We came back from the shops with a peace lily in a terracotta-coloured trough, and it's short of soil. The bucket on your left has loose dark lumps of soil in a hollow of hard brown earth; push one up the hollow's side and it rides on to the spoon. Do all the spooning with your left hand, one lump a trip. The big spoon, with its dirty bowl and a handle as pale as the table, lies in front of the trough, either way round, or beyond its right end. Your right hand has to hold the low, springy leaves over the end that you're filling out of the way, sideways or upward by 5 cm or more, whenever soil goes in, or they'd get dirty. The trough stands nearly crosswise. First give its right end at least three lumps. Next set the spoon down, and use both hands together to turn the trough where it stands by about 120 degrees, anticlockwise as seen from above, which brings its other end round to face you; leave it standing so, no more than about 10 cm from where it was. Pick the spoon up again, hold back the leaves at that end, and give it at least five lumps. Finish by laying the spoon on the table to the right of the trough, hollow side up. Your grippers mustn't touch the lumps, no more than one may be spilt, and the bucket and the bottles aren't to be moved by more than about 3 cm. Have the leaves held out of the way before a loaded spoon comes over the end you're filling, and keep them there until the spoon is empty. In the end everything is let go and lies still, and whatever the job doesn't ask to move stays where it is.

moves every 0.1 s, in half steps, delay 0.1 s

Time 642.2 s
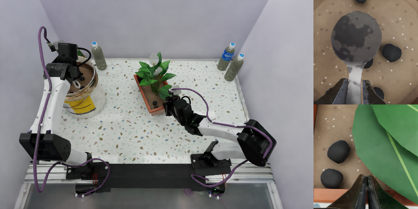C559 R514709378455534583589513543000 L404668386451561562581505559011

R502508498 L495510503507494493490
R502508498 L496512501505494493490
R502508498 L496508499505494493490
R502508498 L494506499507494493490
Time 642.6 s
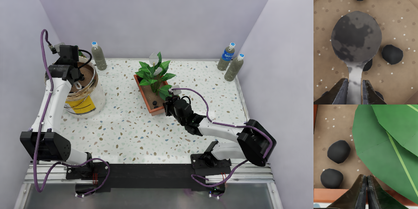C559 R514709378455534583589513543000 L403672387451562561580505560011

R502508498 L494504499505496493490
R502508498 L496500497505496495490
R502508498 L496492497507496495490
R502508498 L498490498507496495490
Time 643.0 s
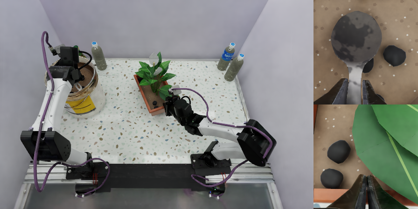C559 R514709378455534583589513543000 L403674387451562561580504560011

R502508498 L499490496507496495490
R502508498 L499488494505496495490
R502508498 L499488494505496495490
R502508498 L499490494505498497490
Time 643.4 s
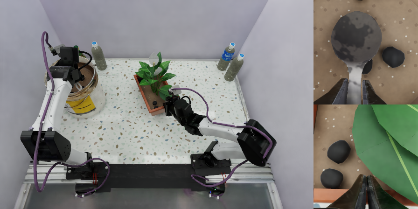C559 R514709378455534583589513543000 L403674388451562561579503561011

R502508498 L499492496
R502508498 L499494496
R502508498
R502508498
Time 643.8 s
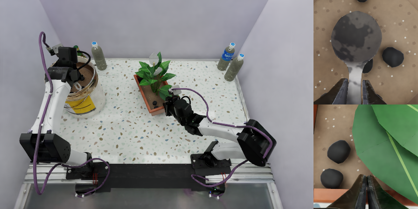C559 R514709378455534583589513543000 L403672387451561562579501562011

R502508498 L500504500
R502508498
R502508498
R502508498
R502508498
R502508498
R502508498
R502508498
R502508498
R502508498 L497510506496498499490
R502508498 L496518510494498499490
R502508498 L496518511494498499490
R502508498 L496520513492498499490
R502508498 L496516513494500499490
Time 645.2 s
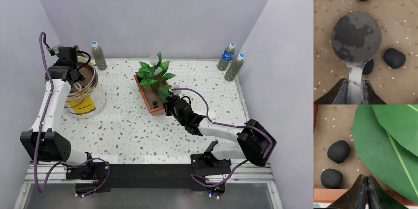C559 R514709378455534583589513543000 L402674388451562561578502562011

R502508498 L498512514
R502508498 L498510514496500499490
R502508498 L498508514
R502508498 L497508516498498500490
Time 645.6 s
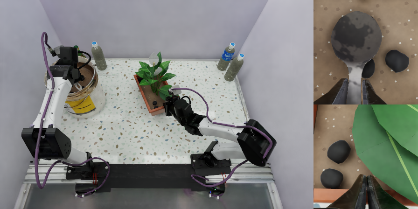C559 R514709378455534583589513543000 L402677388451564559578503562011

R502508498 L497504516
R502508498 L500498514
R502508498 L500498512
R502508498 L500498512
R502508498 L498498512
R502508498 L500498512
R502508498 L498498510
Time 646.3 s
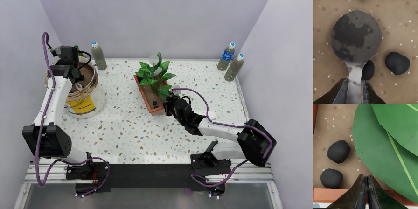C559 R514709378455534583589513543000 L401678389451565558578504562011

R502508498 L499498508
R502508498 L499496504
R502508498 L500496502
R502508498 L500496500
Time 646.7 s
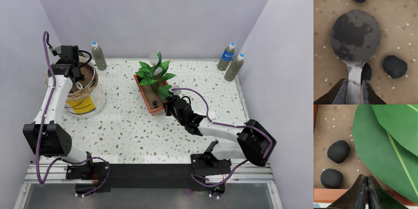C559 R514709378455534583589513543000 L401678390451565558578504563011

R502508498 L498496500
R502508498
R502508498
R502508498 L500496500
R502508498
R502508498
R502508498
R502508498
R502508498
R502508498
R502508498
R502508498
R502508498 L495498507498500502490
R502508498 L491500515
R502508498 L488502520498498500490
R502508498 L484510520496496501490
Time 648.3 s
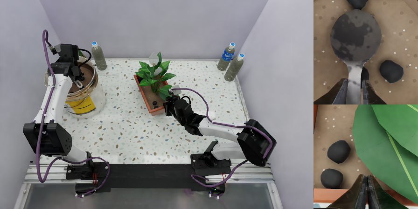C559 R514709378455534583589513543000 L401677392450564558578503563011

R502508498 L481512519496496501490
R502508498 L479510519496496501490
R502508498 L479506519496496499490
R502508498 L478504521498496500490
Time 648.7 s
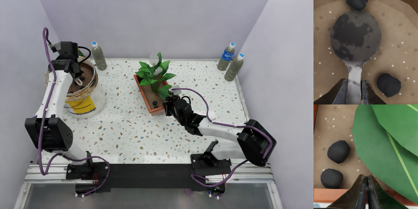C559 R514709378455534583589513543000 L399678395449565557576504564011

R502508498 L481504515
R502508498 L484506509498498500490
R502508498 L486504508
R502508498 L488502510498498500490
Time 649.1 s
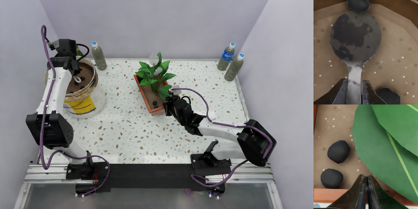C559 R514709378455534583589513543000 L397677398448564556575503566011

R502508498 L488502512
R502508498 L488504510498498500490
R502508498 L489504504
R502508498 L490500500498498500490
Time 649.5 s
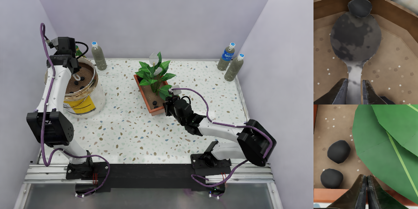C559 R514709378455534583589513543000 L396676400447564557575503567011

R502508498 L492496499500500500490
R502508498 L492496497
R502508498 L490494496500498500490
R502508498 L490486498502498500490
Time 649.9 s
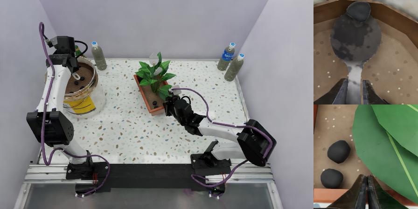C559 R514709378455534583589513543000 L395675401447563557574502567011

R502508498 L490482498504498501490
R502508498 L490482498504498501490
R502508498 L491486494505500505490
R502508498 L493486493507502509490
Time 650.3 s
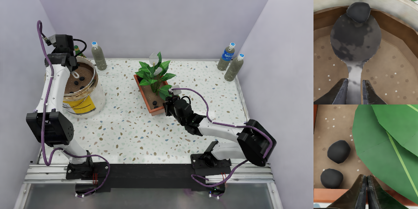C559 R514709378455534583589513543000 L395672401447561558574500567011

R502508498 L493486493510502514490
R502508498 L496488489513504516490
R502508498 L498496486515506521490
R502508498 L498498487518508523490
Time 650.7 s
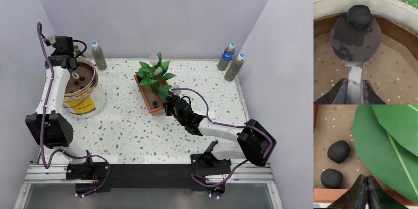C559 R514709378455534583589513543000 L394672401444557560573501568011

R502508498 L501496494515508521490
R502508498 L500496500515508521490
R502508498 L497496504517508521490
R502508498 L498506500515508521490
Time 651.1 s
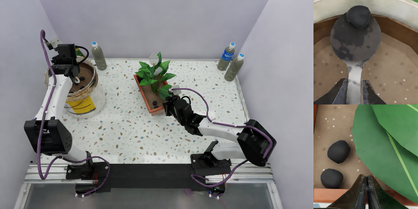C559 R514709378455534583589513543000 L394673400441548565575502567011

R502508498 L499502496511508516490
R502508498 L500490500510506512490
R502508498 L500484502509504510490
R502508498 L500488498507504507490
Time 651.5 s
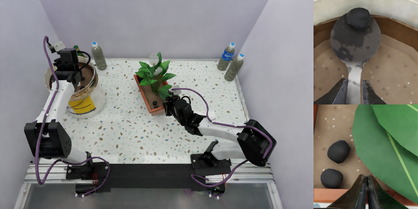C559 R514709378455534583589513543000 L393675400440543567576504565011

R502508498 L502492498505504505490
R502508498 L502492498505504505490
R502508498 L502492498503504505490
R502508498 L500494498
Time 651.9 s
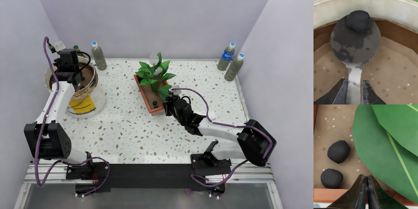C559 R514709378455534583589513543000 L393674400439540568576505565011

R502508498
R502508498
R502508498 L502506500
R502508498 L502506500
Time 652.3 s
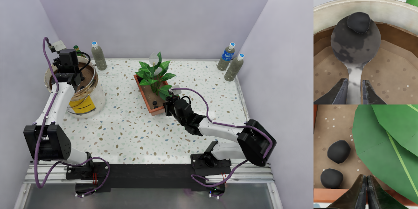C559 R514709378455534583589513543000 L393673400439538570577505564011

R502508498 L502506500
R502508498 L502506500
R502508498 L502506500
R502508498 L502506500
R502508498 L502506500
R502508498 L502506500
R502508498 L500506500
R502508498 L500506500
R502508498 L500506498
R502508498 L500506498
R502508498 L500506500
R502508498 L500506500
R502508498 L500506500
R502508498 L503494496504500503490
R502508498 L507482493507500505490
R502508498 L510468490514500511490
R502508498 L508446487522498514490
R502508498 L507418483529498519490
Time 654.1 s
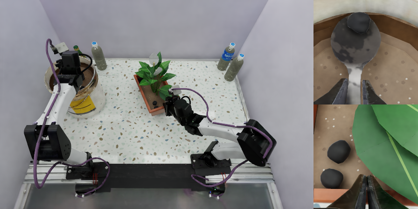C559 R514709378455534583589513543000 L395675399440539570578507563011

R502508498 L505400481533498522490
R502508498 L526412468531508520490
R502508498 L544430457526518515490
R502508498 L546450455520520512490
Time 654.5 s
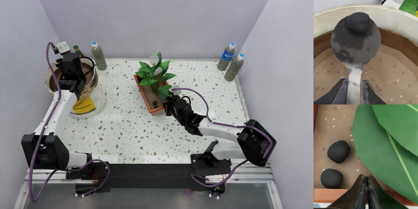C559 R514709378455534583589513543000 L399667396440526576579505561011

R502508498 L552460454517526509490
R502508498 L562470458515532507490
R502508498 L563482462511534504490
R502508498 L572484461510540504490
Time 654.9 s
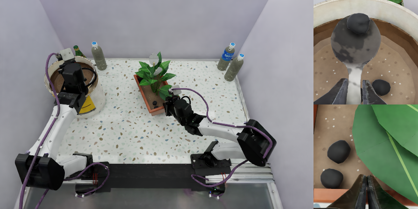C559 R514709378455534583589513543000 L407663387449519584586504551011

R502508498 L575484462510542504490
R502508498 L571490465508538503490
R502508498 L575492462508540503490
R502508498 L578496461506542503490
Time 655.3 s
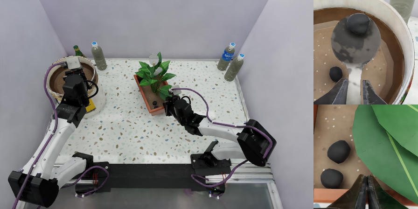C559 R514709378455534583589513543000 L418662381465514593594502535011

R502508498 L569500463503538505490
R502508498 L574504460503542505490
R502508498 L576510460503544507490
R502508498 L562514468501538506490
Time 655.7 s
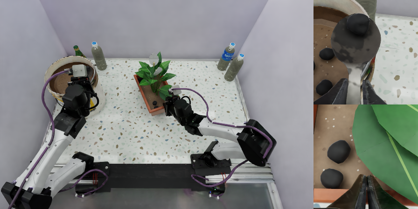C559 R514709378455534583589513543000 L428661374483510598599501517011

R502508498 L569518467501542508490
R502508498 L572520468501546508490
R502508498 L581530465500552510490
R502508498 L586534462500558510490
